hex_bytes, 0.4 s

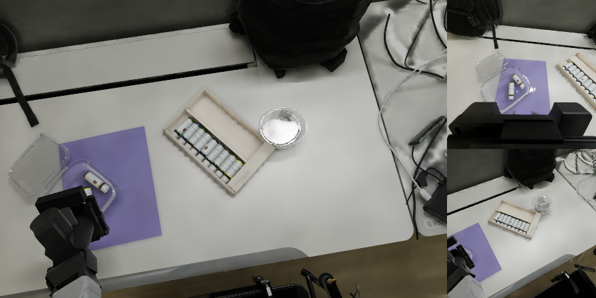R -312 926 93, -16 74 66, 96 -4 27, 37. Camera 1089, 0 96 28, 100 0 0

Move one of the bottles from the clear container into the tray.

79A6D59638117AA7C6876
